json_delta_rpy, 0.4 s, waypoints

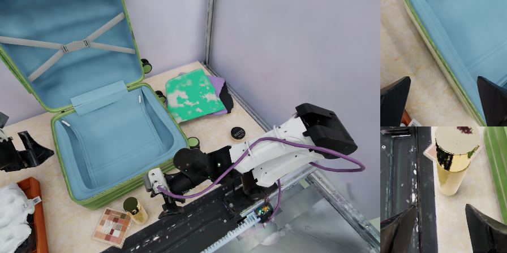R 94 1 114, 7 90 -44, 100 -8 -1, 66. L 393 264 196, 64 -52 -56, -48 -84 24, 86. Camera -114 3 753, 52 -29 -80, -49 -87 0

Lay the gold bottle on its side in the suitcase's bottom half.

{"right": {"position": {"x": 10.5, "y": 11.2, "z": 16.3}, "rotation": {"roll": 4.8, "pitch": -0.6, "yaw": -4.9}, "grip": 0.75}}
